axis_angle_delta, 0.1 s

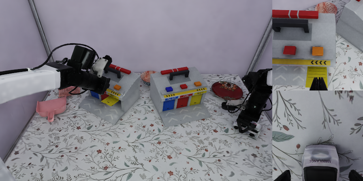R 354 -415 31, -3 0 -100, 80 -60 -2, 81. L 414 177 193, 63 -37 -68, -51 -86 0, 0. Camera -173 39 657, 77 2 -64, 2 -100 -1

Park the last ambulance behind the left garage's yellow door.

right gripper: 4.1
left position: 0.0 0.0 0.0; rotation: -0.46 -0.89 0.00 0.1
